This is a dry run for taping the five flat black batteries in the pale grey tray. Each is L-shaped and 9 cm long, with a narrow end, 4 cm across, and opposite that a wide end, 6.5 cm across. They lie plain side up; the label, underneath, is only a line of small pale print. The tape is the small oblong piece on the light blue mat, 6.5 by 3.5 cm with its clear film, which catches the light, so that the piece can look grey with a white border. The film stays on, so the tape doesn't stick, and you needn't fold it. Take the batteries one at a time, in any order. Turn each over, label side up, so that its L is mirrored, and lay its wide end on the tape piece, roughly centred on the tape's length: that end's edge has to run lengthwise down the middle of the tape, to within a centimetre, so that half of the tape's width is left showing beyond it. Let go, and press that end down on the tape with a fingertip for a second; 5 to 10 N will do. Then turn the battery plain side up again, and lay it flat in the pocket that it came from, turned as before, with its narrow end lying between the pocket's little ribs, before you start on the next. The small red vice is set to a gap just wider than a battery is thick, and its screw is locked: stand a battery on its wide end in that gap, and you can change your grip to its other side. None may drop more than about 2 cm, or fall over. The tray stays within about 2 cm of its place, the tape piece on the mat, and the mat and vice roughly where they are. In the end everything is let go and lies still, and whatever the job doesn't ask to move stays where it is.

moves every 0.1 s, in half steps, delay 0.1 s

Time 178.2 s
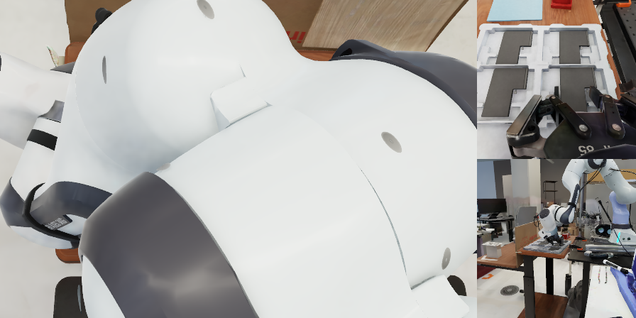C564 R518708331566575500500500400058e521563273

hold
hold
hold
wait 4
R501496498500500497460
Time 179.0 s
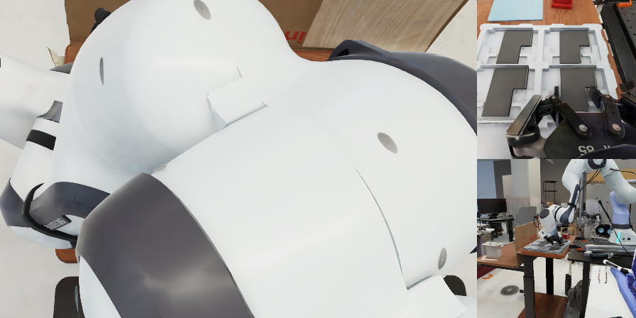C564 R518708331566575500500500400058e521564273

R501496498500500497460
R500496497500500497460
R500498500500500500460
R501498498500500500460
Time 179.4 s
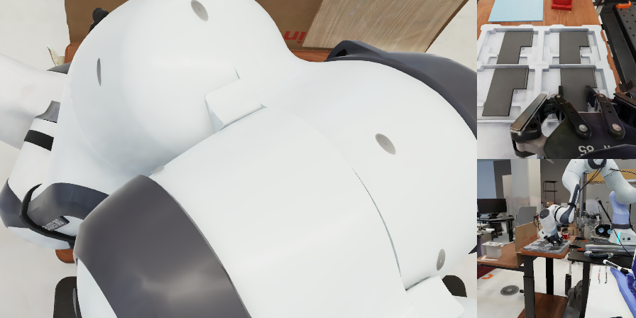C564 R518707331567574500501500400044e521564273

R501498498500500500460
R501494498500500500460
R501490498
R501478498
R501466498
R506446499499500507490
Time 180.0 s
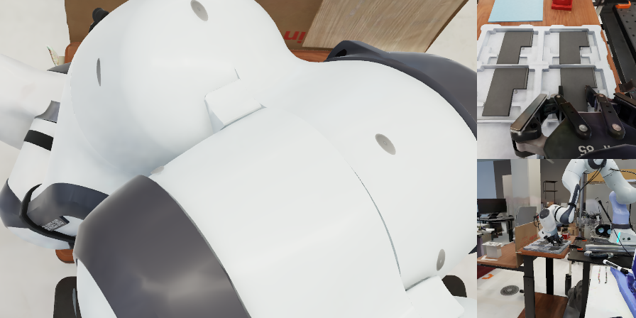C564 R518707331567574500501500400043e521563273

R507430498499500517490
R524416496499502533490
R540408488498502550490
R564408484497502562490
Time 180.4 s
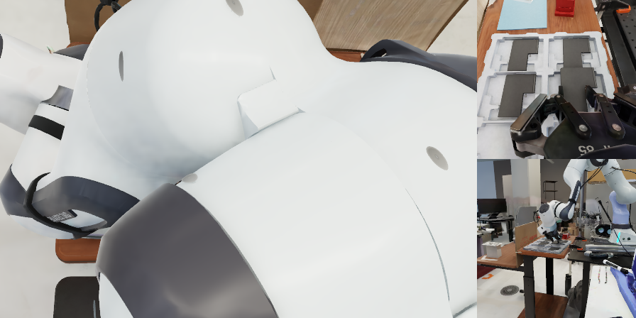C564 R519700333563578501500502400043e526558269

R583404479499502566490
R591416476500502561490
R588428473502500558490
R574442475504498549490
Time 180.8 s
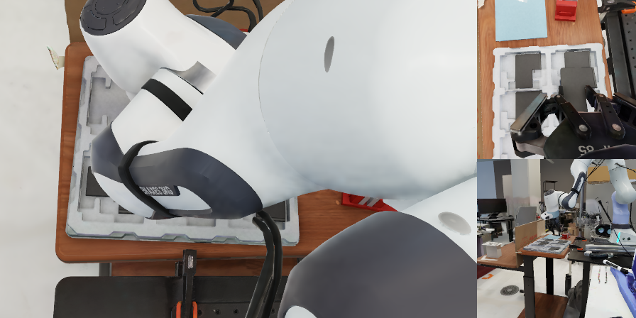C564 R531689335539592499496501400043e541545259

R570456479505498548490
R572464486505498548490
R567470493506498543490
R577476497508498545490
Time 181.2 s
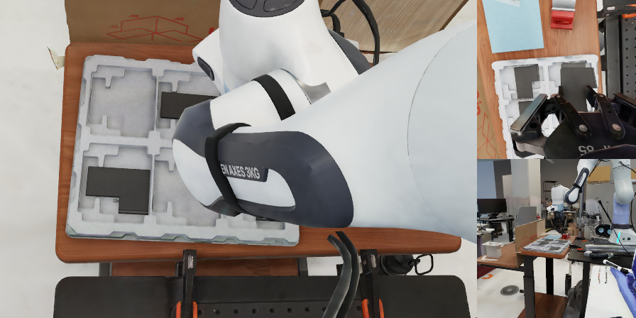C564 R543683333518598498494499400043e550539250

R581480501509498546490
R573484502510498542490
R582486507512498540490
R585488509512498540490
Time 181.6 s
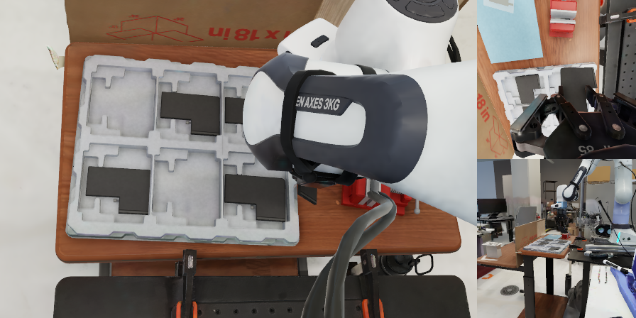C564 R555682333496600498492498400043e555538247

R576488507511498537490
R581488508510498539490
R583490515507500542490
R573492520507500539490
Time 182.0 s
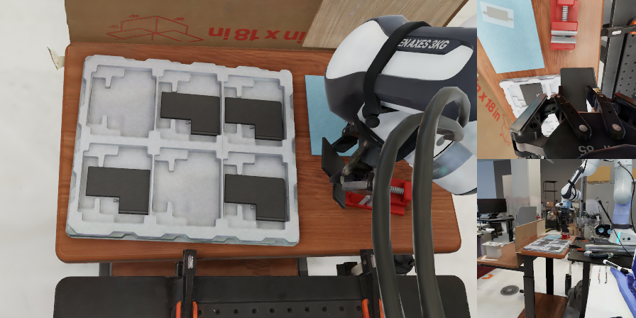C564 R567681332477597501491499400043e560538247

R580494525508500545490
R578498527509500546490
R563500527509500540490
R560500528509500543490
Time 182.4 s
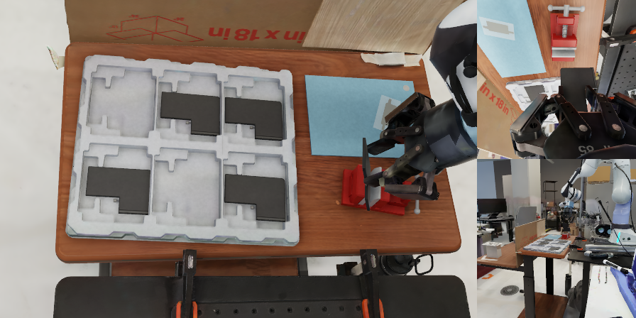C564 R578680332458591503490498401043e566540251

R549500529509500546490
R536500529510500539490
R532500531510502542490
R523498529512502546490
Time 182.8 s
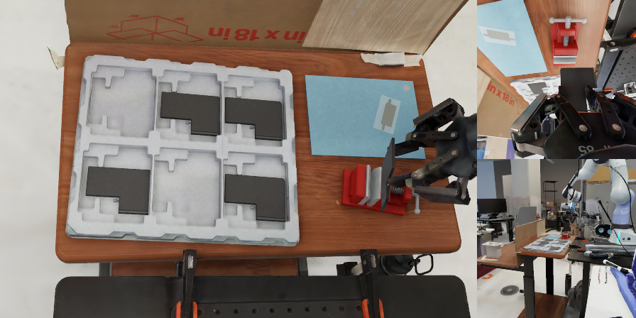C564 R585680332440580504489496401043e575546257

R514496527512502540490
R514498527512502530490
R511504524511502519490
R504504524511500512490
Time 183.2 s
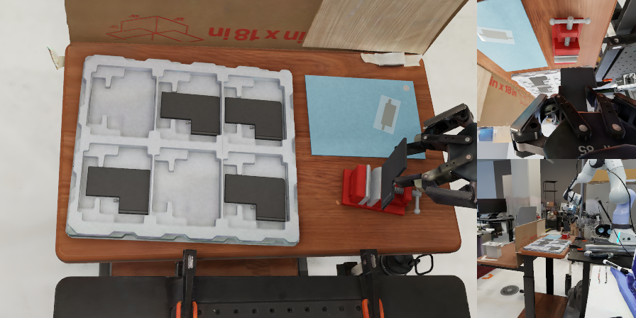C564 R587681332429570505488495401043e580550261

R501506524509500508490
R501508521511500506490
R501510521511502506490
R501510521511502506490
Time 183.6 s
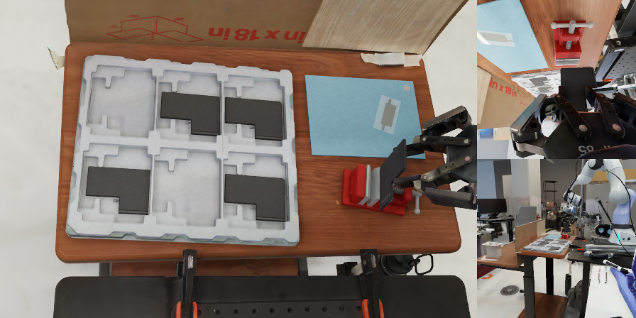C564 R587683333427569504489495401043e582552263

R502510520510502503490
R504510521510502503490
R504506521510502503490
R505504522512502502490
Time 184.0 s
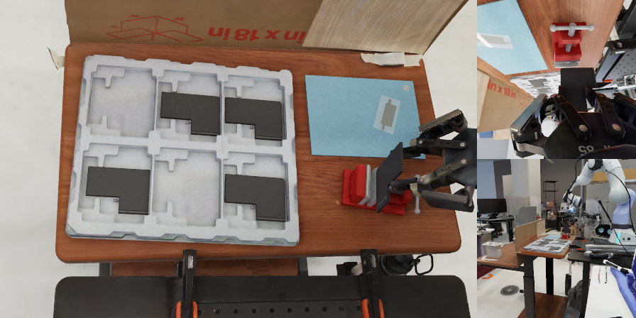C564 R586685332427568504489494401043e583553264

R505500522512502502490
R504498524512502502490
R504498524512502502490
R504498521512502502490
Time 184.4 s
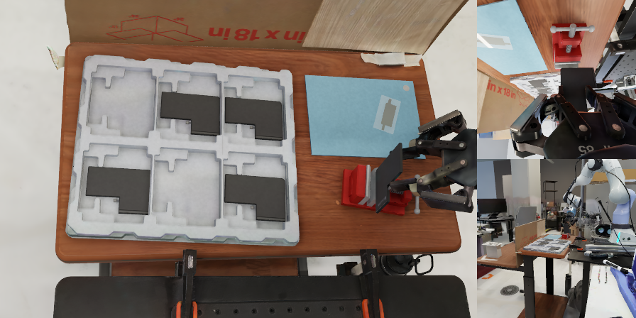C564 R586685333427568504489495401043e583553265

R503500518509502502490
R506502512507502501490
R505504507
R503504503
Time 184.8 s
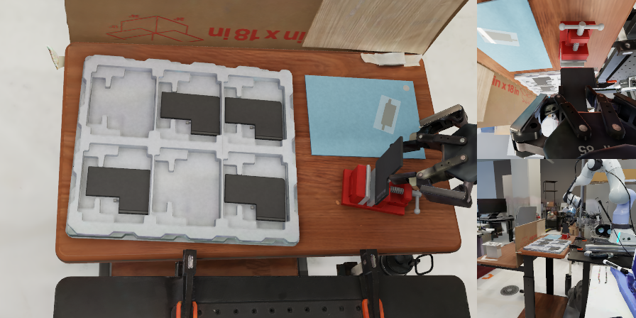C564 R587685335426567508489499401043e583554265

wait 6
R500500497
R500502497
R500510497497502500490
R500516497
R500524497
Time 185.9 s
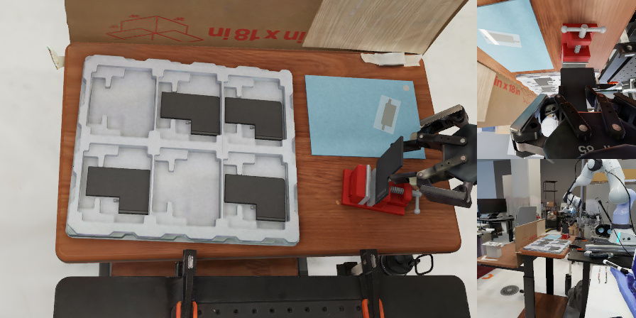C564 R587685336426567508488500401043e584554265

R498526499
R498526499
R499518502
R500518503e517510501
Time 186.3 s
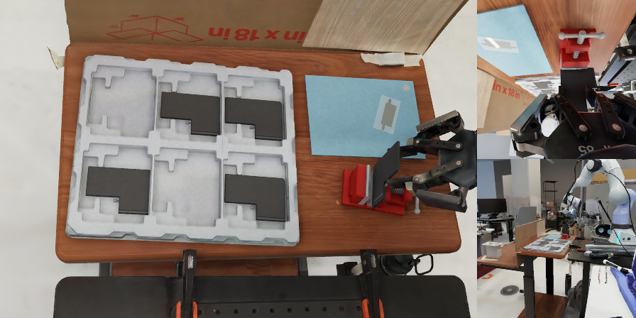C564 R587689335426567508487498401043e585556266

R503520503e518510499
R502516501
R503514497
R503512497
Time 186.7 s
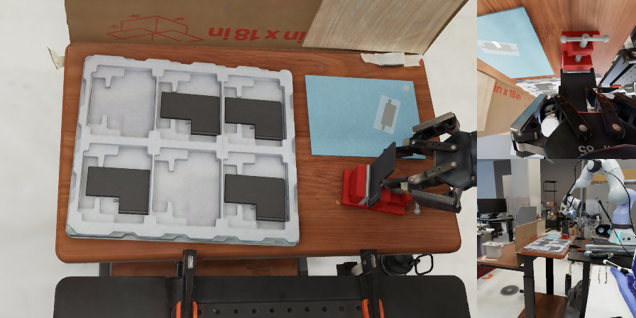C564 R586691336426567509486499401043e586556266

R503508497
R501506498
R503504497
R503504497
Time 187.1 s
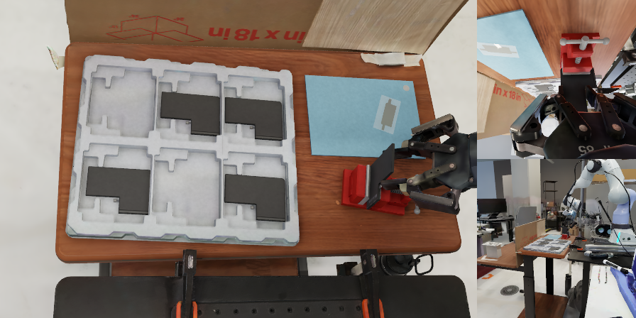C564 R586691336426567509486499401043e587557267

R503504497
R503504497
R503504497
R503502497
hold
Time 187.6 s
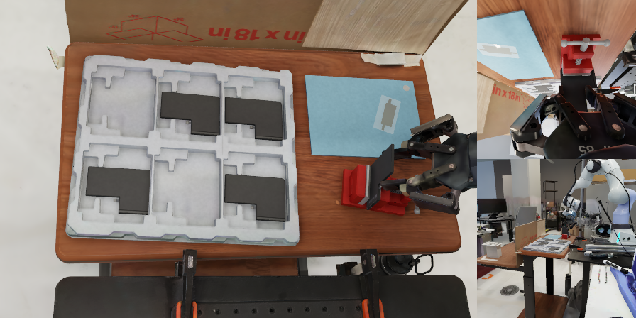C564 R586692336426567508487499401043e587557267

hold
hold
hold
R501498498500500500535
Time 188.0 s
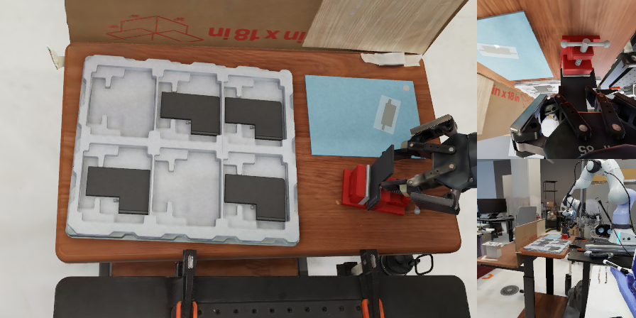C564 R587692335426567508488499401043e587557267

R501496498500500500535
R501496498501500498535
R498498499500500497527
R497498497498500483519
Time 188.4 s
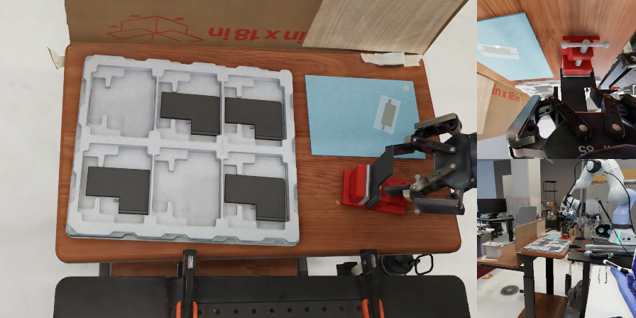C564 R587692336426567508488499401064e587557267

R497496497497500472510
R494494498494500457500
R488488493493502448500
R485484490491504444500
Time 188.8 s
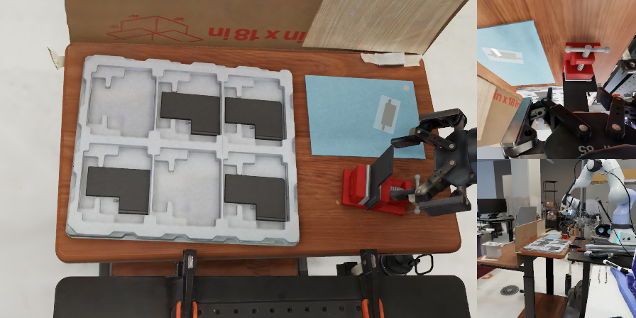C564 R589694337435576507489500401079e584555266

R484482485492504443500
R488484480492504443500
R492488478492506443500
R496490476492506443500
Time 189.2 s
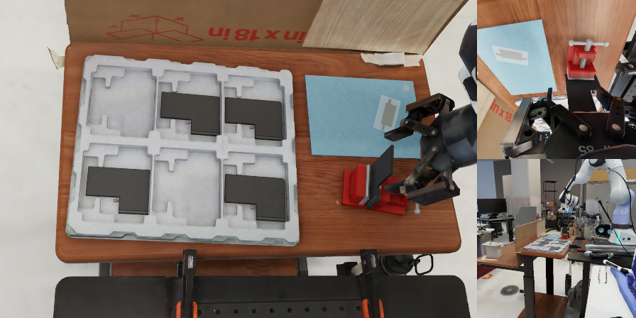C564 R587693338459591503491499400079e574549263

R496492476494508444500
R496492479494508444500
R495492481495508445500
R495492483497506446500
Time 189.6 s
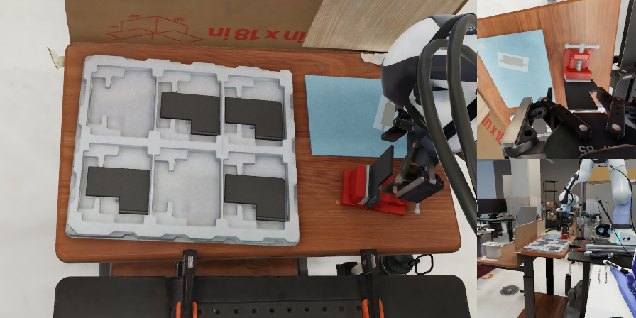C564 R587692337487599499491498400079e565545260

R494492485498506448500
R494492488498506448500
R494492488498508448500
R495494491501508447500
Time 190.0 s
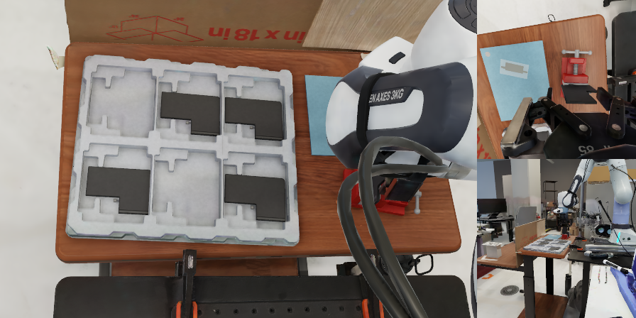C564 R587692337515599495491497400079e558544260

R495496491500508449500
R498500490497508446500e448512517
R502500491495508445500e444520525
R506500499497506443500
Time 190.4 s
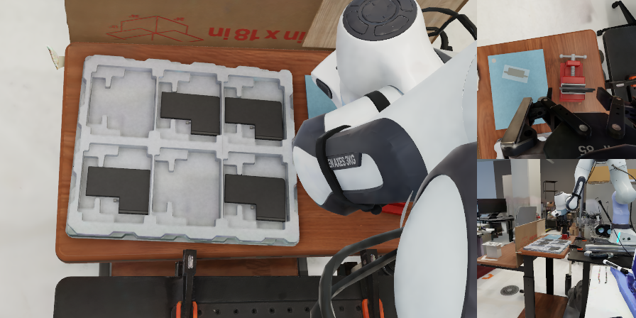C564 R586691335541591494490498400079e550545261

R508500506497506443500
R508500509497506443500
R508502509498506442500
R510502510498504439500
